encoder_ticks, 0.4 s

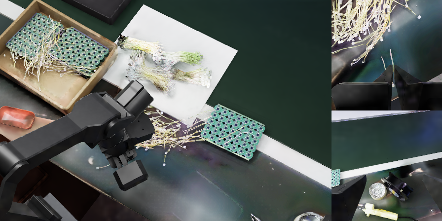R joints 0 69 73 -43 1 0, 354 -232 284, 78 -1 -63, -1 -100 1, 86. L joints 2 81 47 -52 2 21, 235 229 49, 9 -4 -100, -34 -94 1, 1. Camera 76 -55 975, 30 28 -91, 69 -73 0
2049,2836,2880,1561,2056,2048,86,2065,2966,2588,1458,2076,2286,1

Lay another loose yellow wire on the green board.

2049,2836,2880,1561,2056,2048,86,2065,2959,2608,1432,2076,2286,0
